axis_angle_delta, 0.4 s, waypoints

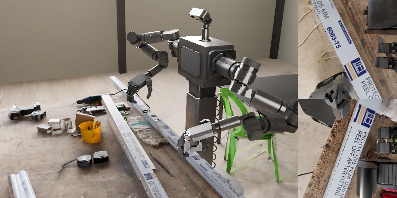R 266 -341 91, -18 5 -98, -96 21 19, 71, tips -59 -52 145, -79 -134 144, -56 -153 142, -6 -90 63. L 257 437 88, -29 -5 -96, 95 6 -29, 71, tips -58 72 136, -71 150 129, -51 180 130, -11 105 32. Camera 943 1678 861, -32 -88 -34, -94 34 0

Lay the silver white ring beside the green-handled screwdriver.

right position: 0.6 0.1 -3.8; rotation: 0.60 0.43 0.67 0.9; gripper: 7.3; thumb: 0.0 0.0 0.0; index: 0.0 0.0 0.0; middle: 0.1 0.1 0.0; ring: 0.0 0.0 0.0
left position: -0.5 0.1 -4.2; rotation: -0.06 -0.35 0.93 0.2; gripper: 7.3; thumb: 0.0 0.1 0.0; index: 0.0 0.0 0.0; middle: 0.0 -0.1 0.0; ring: 0.0 0.0 0.1
